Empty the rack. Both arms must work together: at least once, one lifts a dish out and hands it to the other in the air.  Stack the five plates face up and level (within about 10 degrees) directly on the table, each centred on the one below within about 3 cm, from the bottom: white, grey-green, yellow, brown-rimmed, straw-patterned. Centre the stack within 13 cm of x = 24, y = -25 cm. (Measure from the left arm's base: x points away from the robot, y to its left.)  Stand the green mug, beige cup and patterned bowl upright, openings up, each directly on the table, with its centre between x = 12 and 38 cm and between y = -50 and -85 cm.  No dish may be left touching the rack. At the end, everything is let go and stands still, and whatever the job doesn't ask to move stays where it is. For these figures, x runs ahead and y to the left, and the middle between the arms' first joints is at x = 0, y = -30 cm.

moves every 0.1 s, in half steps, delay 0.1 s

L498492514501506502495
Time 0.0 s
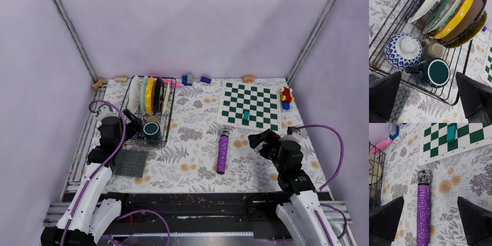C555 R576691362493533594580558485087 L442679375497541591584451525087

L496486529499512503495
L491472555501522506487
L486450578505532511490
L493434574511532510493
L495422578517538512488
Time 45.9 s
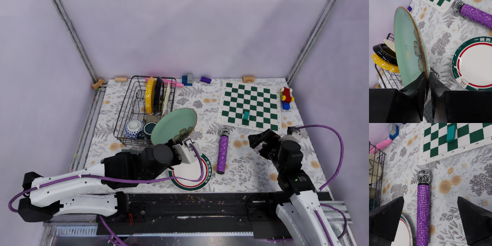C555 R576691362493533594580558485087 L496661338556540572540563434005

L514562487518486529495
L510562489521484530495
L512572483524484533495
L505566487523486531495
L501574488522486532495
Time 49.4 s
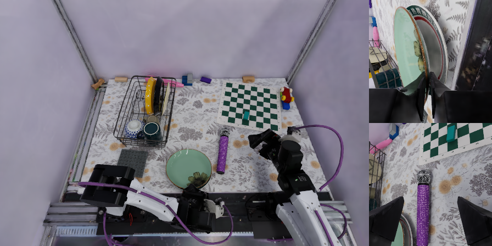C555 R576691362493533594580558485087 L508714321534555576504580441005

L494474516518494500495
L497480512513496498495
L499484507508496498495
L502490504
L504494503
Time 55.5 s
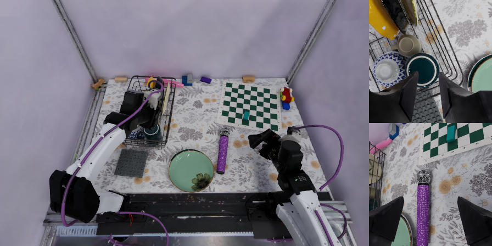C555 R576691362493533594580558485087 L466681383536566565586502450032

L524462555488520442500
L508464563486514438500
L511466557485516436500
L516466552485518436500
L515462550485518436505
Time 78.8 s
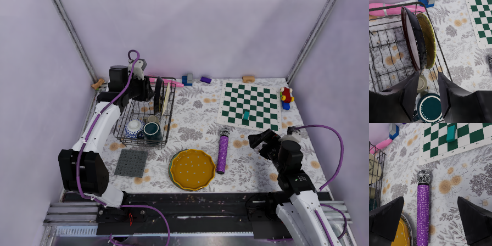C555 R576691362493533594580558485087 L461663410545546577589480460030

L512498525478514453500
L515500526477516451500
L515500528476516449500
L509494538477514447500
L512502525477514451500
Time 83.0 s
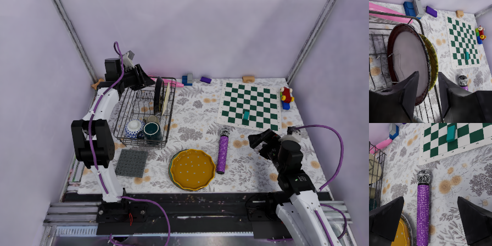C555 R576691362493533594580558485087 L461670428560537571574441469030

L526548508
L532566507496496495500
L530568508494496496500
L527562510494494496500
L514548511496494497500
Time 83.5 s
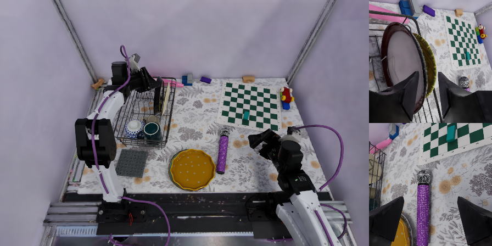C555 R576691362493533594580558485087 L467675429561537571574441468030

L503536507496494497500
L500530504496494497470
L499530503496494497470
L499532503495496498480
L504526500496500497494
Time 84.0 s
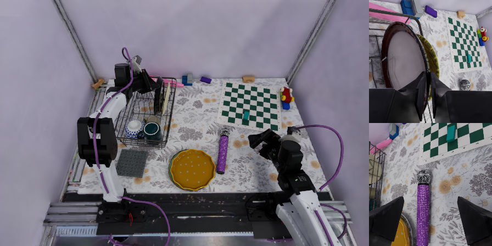C555 R576691362493533594580558485087 L467677430559536572574440470007

L502524499497500499494
L502524499496500500494
L497518499495498494494
L493510499492498488494
L491490500491498482494
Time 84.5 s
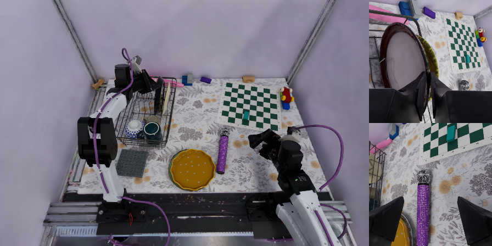C555 R576691362493533594580558485087 L468677430560534572572439468007

L488472499491500476494
L494444496492500477494
L496416497493502481494
L500384496495502485494
L502352495498504487494
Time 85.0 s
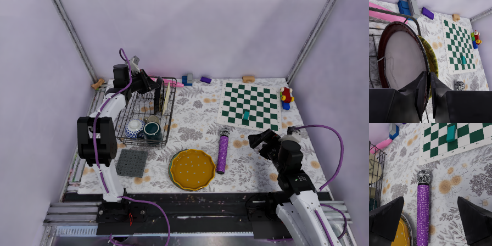C555 R576691362493533594580558485087 L466677430560536571570434474007

L504356494505504487494
L506334493514504487493
L508342494520504486494
L509348496524506486494
L509332496526506485494
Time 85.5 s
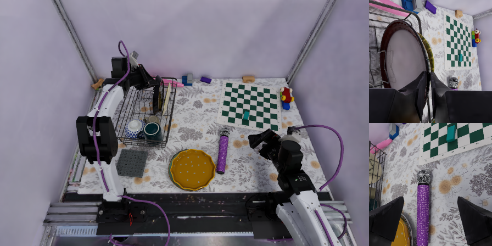C555 R576691362493533594580558485087 L466672430559543568571432482007

L508340498528506485494
L510346498529506486494
L510346498531506485494
L510344498529508486494
L510346498529508486494
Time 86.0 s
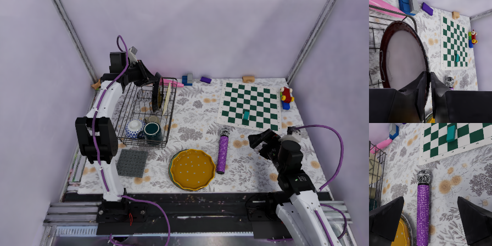C555 R576691362493533594580558485087 L466666430559544568571431483007

L510354498532508487494
L510370493530508488494
L509380491529508486494
L510380493529508486494
L510378493530508488494
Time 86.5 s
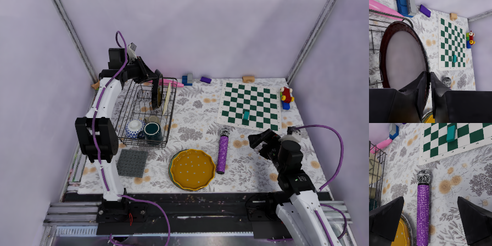C555 R576691362493533594580558485087 L466663431559543568571431483007

L510380493530508488494
L510388493528508489494
L507412492525506493494
L500442491518502496494
L495468494512500501494
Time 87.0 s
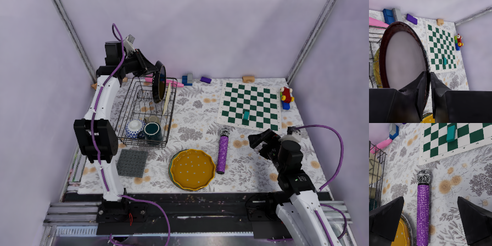C555 R576691362493533594580558485087 L468650430564532570565429472006

L493490499504498503494
L492510506
L494520510497496504494
L495520509497496504494
L495520509497496504494
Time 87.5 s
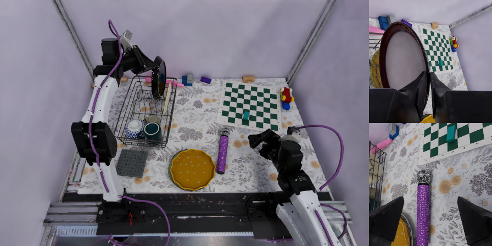C555 R576691362493533594580558485087 L468646429565529570564430470006

L495520509497496504494
L497518508497496504494
L496518506
L498516505
L499516503
L501516502
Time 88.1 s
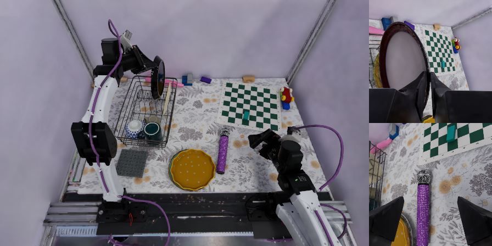C555 R576691362493533594580558485087 L467646430563529572566431470006

L503516501
L503514501
L505510482501504506494
L505504464506508513494
L509496436514512524494
L513470410524514533494
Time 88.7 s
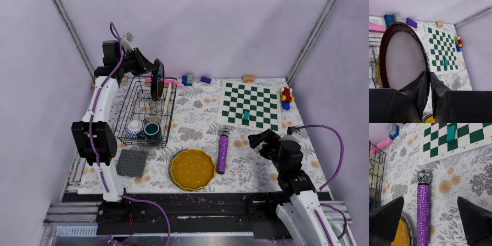C555 R576691362493533594580558485087 L466652429563534570568433471006

L513444410529512528494
L522430401535516532494
L527440399538516533494
L521468417528512531494
L521490417525512535494
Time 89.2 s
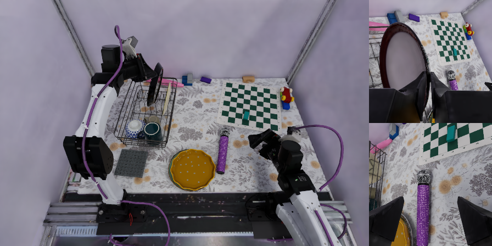C555 R576691362493533594580558485087 L470645412562534570576452456006

L522496421528510536494
L515500433527508534494
L520496426530510535494
L522486425535512537494
L518486436536510534494
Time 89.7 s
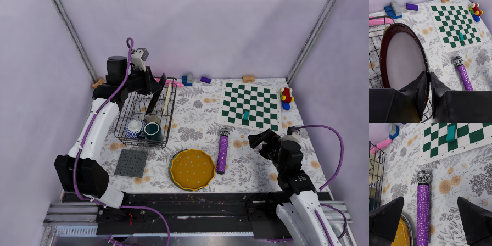C555 R576691362493533594580558485087 L475648398561538569579471446006

L521492432536510534494
L522494434537510536494
L518500445536508534494
L522502443538510533494
L520502444540510532494
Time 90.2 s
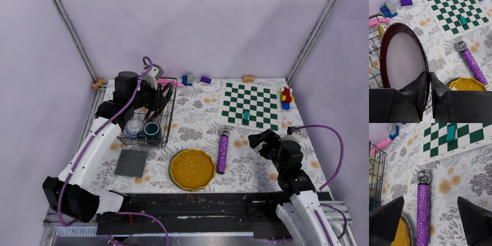C555 R576691362493533594580558485087 L482651382562540567575491435006

L518502449540510532494
L521500450541510531494
L522496454543512530494
L522500457543510530494
L522504457543510530494
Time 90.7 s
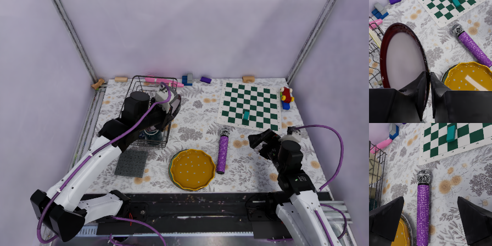C555 R576691362493533594580558485087 L490657366565543563565512425006

L523506460545508530494
L522506463544508528494
L522508463544508528494
L520510466543506526494
L520512466543504526494
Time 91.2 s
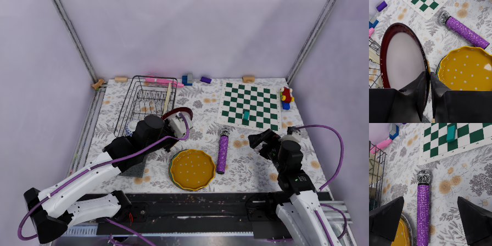C555 R576691362493533594580558485087 L498665351568545558549532419006

L509502487538498520494
L508504489535498519494
L510508489537498518494
L512520479539500521494
L509516482534500520494
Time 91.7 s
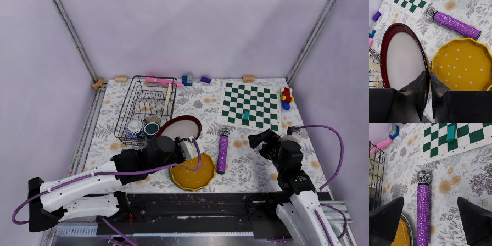C555 R576691362493533594580558485087 L503673340569546556536545418006

L509520482532500520494
L509524487534498520494
L512538483536498525494
L508536489532498525494
L506544490530498526494
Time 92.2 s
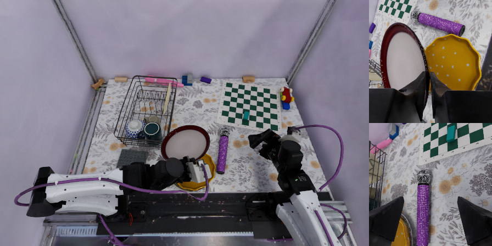C555 R576691362493533594580558485087 L509681328571549551521554418006

L503546492531496523494
L505554487533498524494
L500546496531496523494
L498546501531496523494
L494540512531492519494
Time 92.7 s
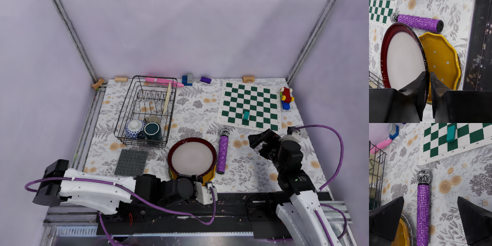C555 R576691362493533594580558485087 L513692319571553545508558419006

L491540513533492518494
L487540515532492520494
L486532518531492519494
L484514527531488514494
L481512531530488512494
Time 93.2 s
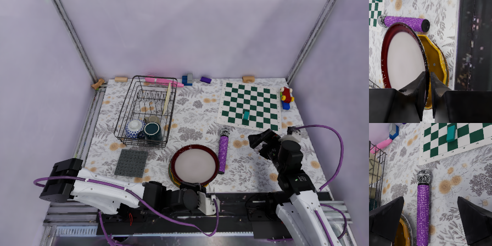C555 R576691362493533594580558485087 L515700315571556544502560420006

L479512534531488514494
L479516534532488516494
L476520533533488518494
L475520532531488519494
L475518532533488518494
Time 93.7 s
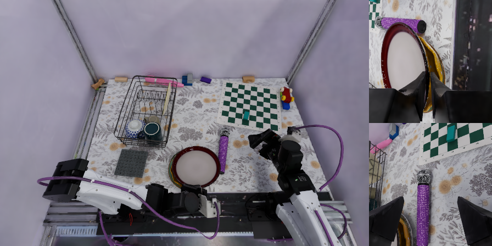C555 R576691362493533594580558485087 L516703314571556544501561421006

L474512534532488516494
L473506537531488514494
L472502540531488514494
L474498539531488514494
L474498539529486515494
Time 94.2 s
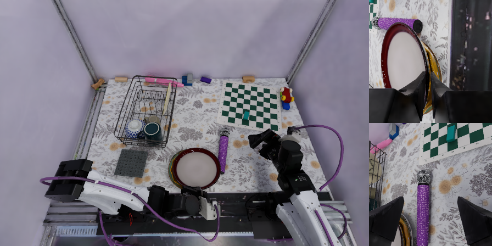C555 R576691362493533594580558485087 L516704314571556544500562421006

L472498540529486515494
L471498538528486513494
L474496534525488510494
L476496529519488508494
L482494524514488507494
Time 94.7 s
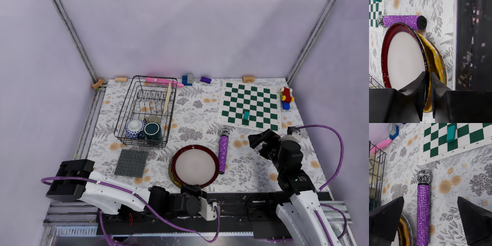C555 R576691362493533594580558485087 L514705316568555549498568427006

L486494518511490504494
L489496514506492504494
L494496507503494501494
L497498504
hold
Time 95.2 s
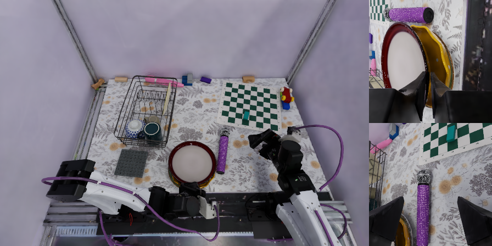C555 R576691362493533594580558485087 L512704319564554555499572430006

L504498498
L504498498
L504498498
L504496498
L504496498
L504496498
L504496498
L504496498
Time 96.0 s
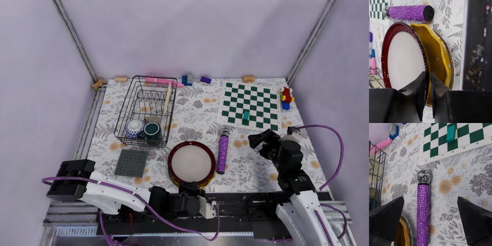C555 R576691362493533594580558485087 L512705319564554555500571430006

L504496498
L506506495
L507518492498500496494
L507526492
L509532491497498495494
L505530496497498495494
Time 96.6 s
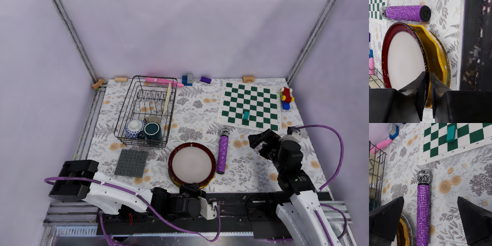C555 R576691362493533594580558485087 L513707318564555554500571429006

L499532498
L492524502499498498514
L489518505501500497510
L490510502500500500514
L487514495
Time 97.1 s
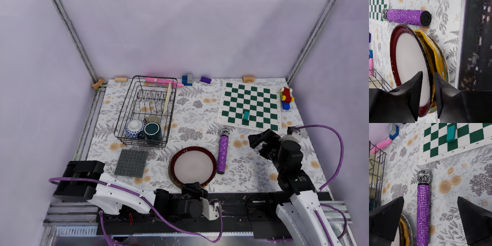C555 R576691362493533594580558485087 L516707317566551556503572430018

L486508480496502506500
L490496465494502505500
L494478445494500505500
L500464429493500503500
L489450450483490497500
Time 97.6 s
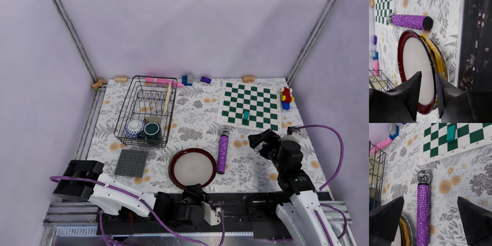C555 R576691362493533594580558485087 L518699312567547557505574433022

L470456474475484499500
L449480524470476501500
L442494554469476499500
L439514573468476502500
L443526571468482502500
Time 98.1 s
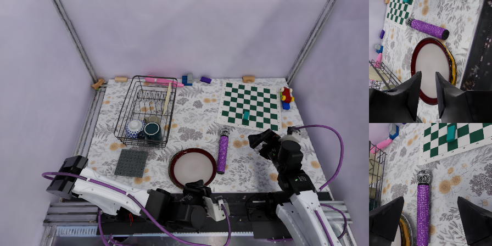C555 R576691362493533594580558485087 L515682317564542565527567431022

L453536560465488501500
L459542555462492500500
L472552529466500503500
L473556528466504503500
L476556529465504501500
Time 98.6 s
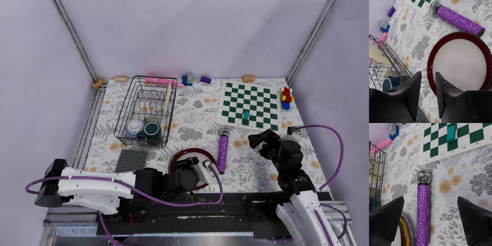C555 R576691362493533594580558485087 L507677334556541572545558432022

L471552542463502497500
L480554527467504500500
L486550522465508497506
L491546524463508493506
L486540540464504488500
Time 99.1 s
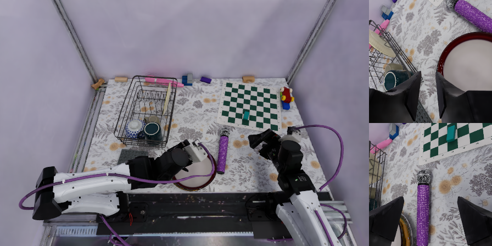C555 R576691362493533594580558485087 L499677348549544575556550434027

L493534528468506489500
L502530523468510484500
L506528526467510482500
L500524542466506479500
L506528531467506482500
